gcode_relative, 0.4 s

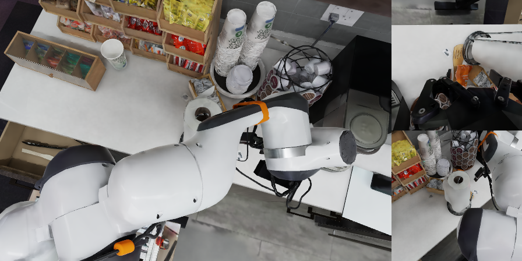R 410 -463 373, 11 41 -91, 8 90 42, 88. Camera 199 -334 1177, 27 6 -96, 23 -97 0

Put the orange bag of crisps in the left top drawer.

G91 G1 X61.3 Y-1.0 Z-36.4 A5.4 B-3.2 C-6.8 S88.0
